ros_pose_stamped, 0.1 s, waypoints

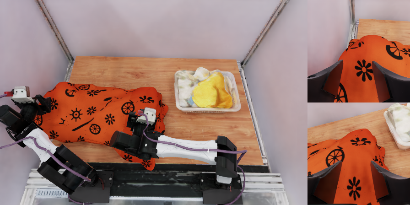R 235 70 243, 98 -8 -18, -11 -98 -18, 61. L 308 529 236, 98 7 -20, 7 -100 3, 61. Camera -111 28 985, 48 -1 -88, 1 -100 2
right_pose: {position: {x: 0.2354, y: 0.0703, z: 0.2428}, orientation: {x: -0.761, y: 0.100, z: -0.640, w: 0.034}}
right_gripper: {position: 0.0606}
left_pose: {position: {x: 0.3083, y: 0.5286, z: 0.2357}, orientation: {x: -0.774, y: -0.037, z: -0.632, w: 0.013}}
left_gripper: {position: 0.0613}

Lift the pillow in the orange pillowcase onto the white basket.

right_pose: {position: {x: 0.2354, y: 0.0685, z: 0.2410}, orientation: {x: -0.761, y: 0.097, z: -0.641, w: 0.026}}
right_gripper: {position: 0.0608}
left_pose: {position: {x: 0.3090, y: 0.5283, z: 0.2402}, orientation: {x: -0.773, y: -0.025, z: -0.633, w: 0.019}}
